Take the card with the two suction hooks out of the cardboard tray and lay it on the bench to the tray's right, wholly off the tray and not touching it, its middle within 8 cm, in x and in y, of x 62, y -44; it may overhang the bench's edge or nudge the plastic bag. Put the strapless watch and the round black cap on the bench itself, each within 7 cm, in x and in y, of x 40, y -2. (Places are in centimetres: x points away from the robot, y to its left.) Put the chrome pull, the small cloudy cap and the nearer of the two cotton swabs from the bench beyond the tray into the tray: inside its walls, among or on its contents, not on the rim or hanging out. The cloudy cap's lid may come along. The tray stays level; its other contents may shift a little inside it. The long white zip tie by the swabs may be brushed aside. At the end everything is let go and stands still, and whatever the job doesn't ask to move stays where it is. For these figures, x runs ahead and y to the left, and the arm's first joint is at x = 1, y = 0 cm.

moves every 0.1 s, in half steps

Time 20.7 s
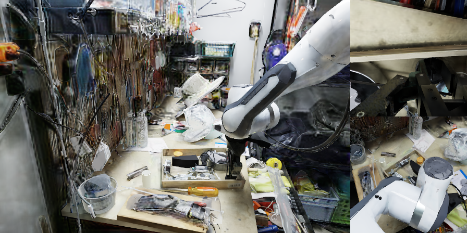C520 R554630439500600500497500400025e600495356

hold
R498500500500500500475
R498500500500500500475
R498502500500500500479
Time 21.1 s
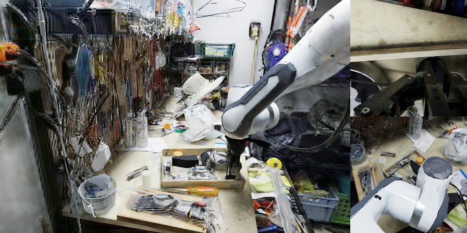C520 R554630439500600500496500400010e600495356

R500502500500500500489
R500502500500500500492
R500502500500500500492
R506494488500500500492
R511486476
R515472467
R519460459
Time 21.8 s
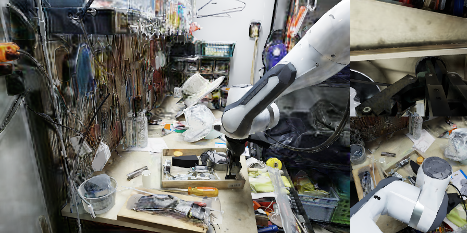C520 R553630439500600500496501400008e601495355

R518426457
R519396459500502500492
R512396436498510500492
R505410412498516500492
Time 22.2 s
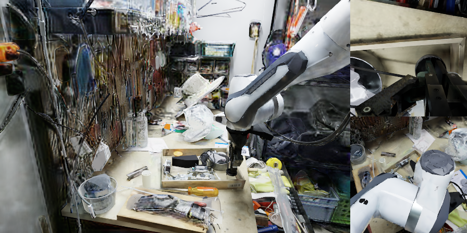C520 R553619436500600501494501400008e604491349

R495442366498526498492
R486470330498532498492
R481486307498538498492
R481490297498540498492
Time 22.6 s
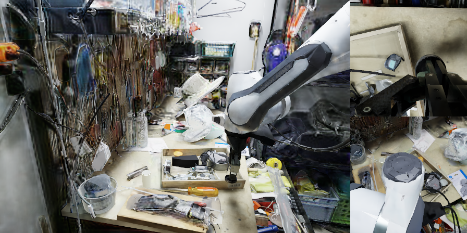C520 R547616415500600499478500403008e609487337

R485492302502542500492
R487494312504542502492
R496514348504536502492
R504532382502528504492
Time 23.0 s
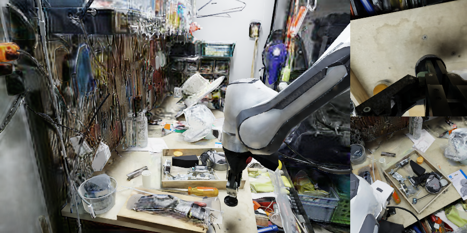C520 R542617390502600500460501408008e613485326

R513558429500518504492
R517576461500512504492
R517570479498508502492
R515558485
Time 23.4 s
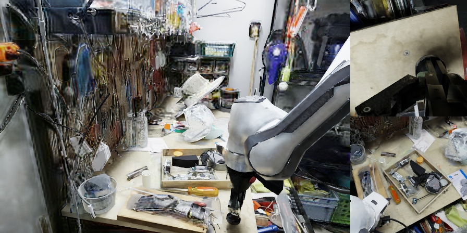C520 R543627384501600501455501411008e612485327

R512536490
R510518494
R508504496
R508500496
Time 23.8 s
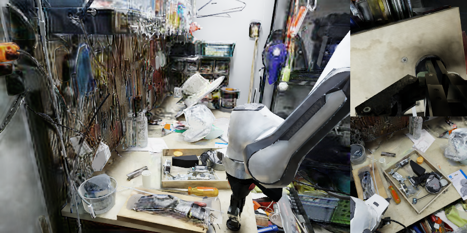C520 R543630383501600500455500411008e609486330

R510498496
R510498496
R510498496
R508498498
R508496498
R508496498
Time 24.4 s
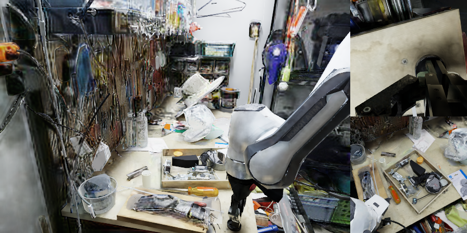C520 R544630383501600500454500411008e609486329

R506496498
R502496498
hold
hold
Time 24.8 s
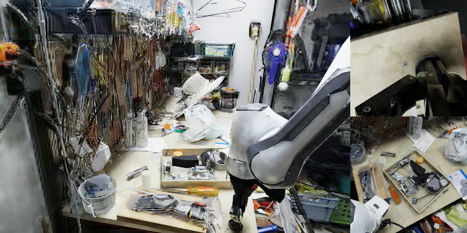C520 R544630383501600500453501411008e610486328

hold
hold
hold
R498500500500498500514
R498500500500498500512
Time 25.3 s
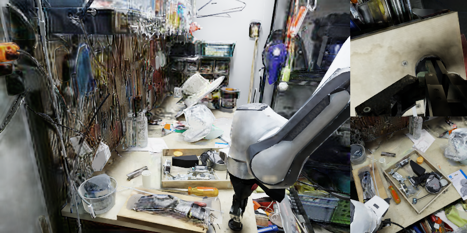C520 R544630383500600500454501411013e611486328

R498480502500498500512
R498462502
R497438524
R498418546
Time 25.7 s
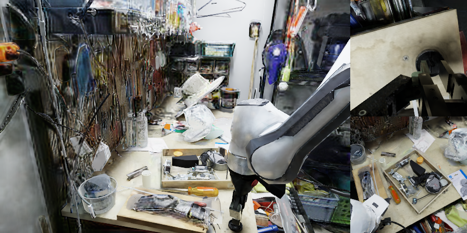C520 R544626384500600501454501411020e612485326

R493418592498502498500
R493424630498506498500
R490452660496520498522
R488478679496530496522
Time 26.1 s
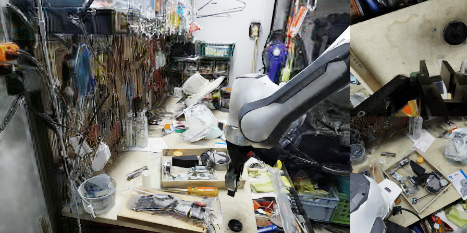C520 R543613401497600503449501414028e614486327

R485508689494540494519
R481526693494546492509
R481536687494548490500
R480538679494548490500
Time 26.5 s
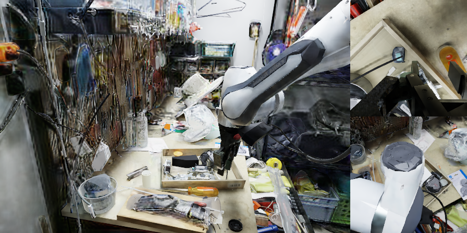C520 R541613425496600502432498426042e606489342

R483534645496540490500
R486528617496532490500
R493522574498520490500
R498516544498512490500
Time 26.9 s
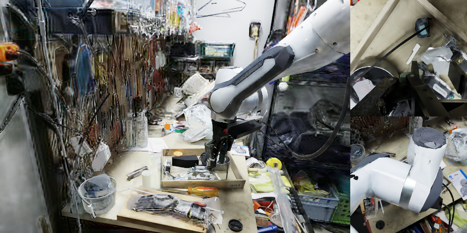C520 R538616440496600501423497436042e600494353

R503512524498508490500
R507508516498506490500
R509508514498506490500
R509510514500504490500
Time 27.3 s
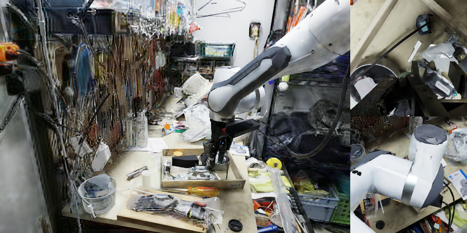C520 R538616442497600500422498438042e599495354

R506510512500504492500
R504510510
R500506504
hold
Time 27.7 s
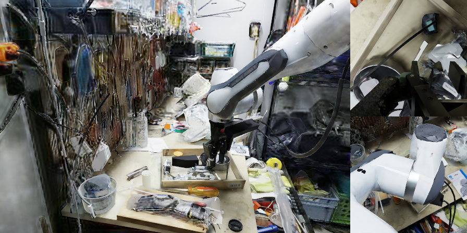C520 R539617443500600500421500439042e598496356

hold
R498496496
R500496496
R502498498
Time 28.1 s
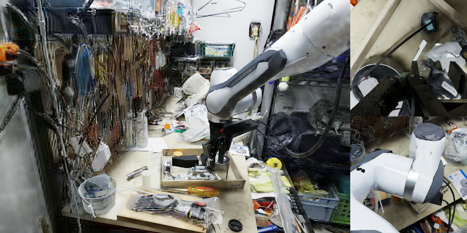C520 R538617443501600500421500439042e598496356

R502498498
R502498498
R502498498
R502498498
R502498498
R504500494500488500490
R508502492500476500490
R512508488500452500493
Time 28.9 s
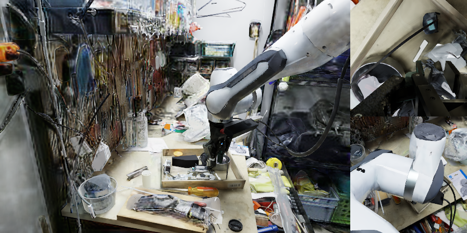C520 R539617443501600500424501435032e598496356

R517514481500434500500
R521520477500424502500
R521522477500420502500
R519526483502434504500
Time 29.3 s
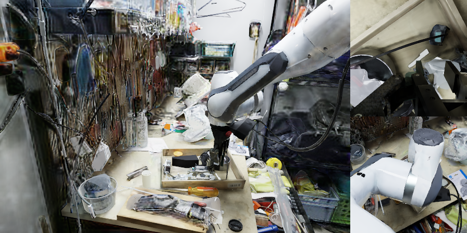C520 R541620441502600499451500413032e598496356

R516530487502450504500
R510538492504470504500
R506546496504482504500
R504540496504502504500
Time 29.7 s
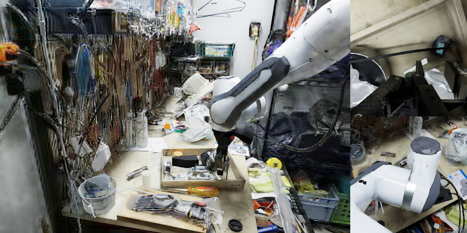C520 R543624439502600499464500407032e598496356

R504532496502520506500
R504522494502540504500
R506514492504556504500
R506512490504566506500
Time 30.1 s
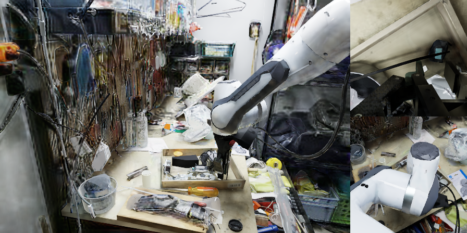C520 R544627438503600499447500415032e598496357

R505510486504570506500
R505506484504562506500
R503502482504552506500
R499500486502534506500
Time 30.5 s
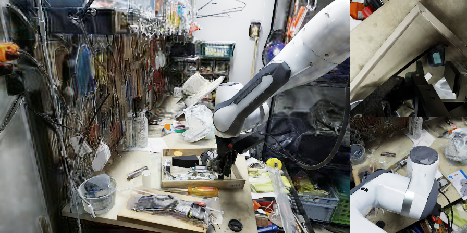C520 R545628437503600499425502434032e598496356

R498500488502520506500
R498508490502510506500
R498518490502506506500
R498524490502504506500
